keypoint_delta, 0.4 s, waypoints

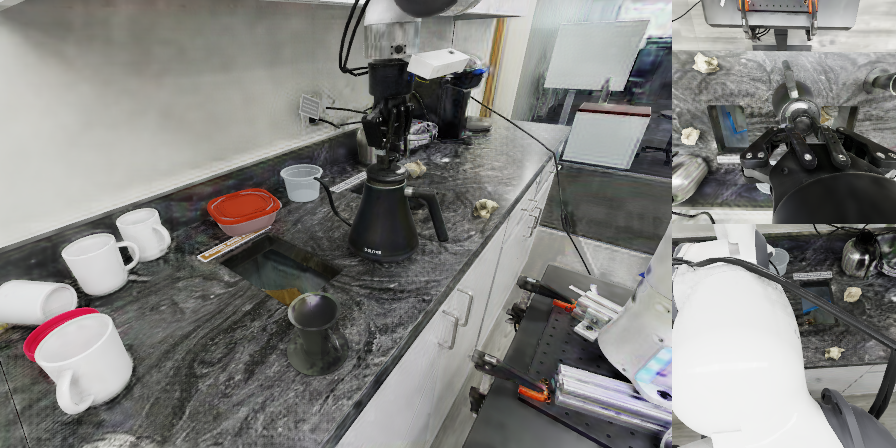R 92 202 594, 2 100 -1, -64 0 -77, 37. Camera 401, -2 50 87, 100 4 0

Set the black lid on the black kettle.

R500500503475501474522501530
